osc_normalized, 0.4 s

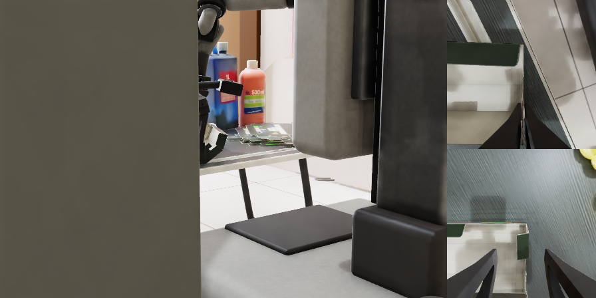R 516 -47 74, 7 18 -98, 92 -39 -1, 45. L 374 13 38, -9 -22 -97, -92 38 -1, 3. Camera -611 626 247, 81 -56 -18, -57 -82 0

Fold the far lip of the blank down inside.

[0.010, -0.008, -0.018, 0.006, 0.020, 0.011, 0.74, 0.000, 0.000, 0.000, 0.000, 0.000, 0.000, 1.00]
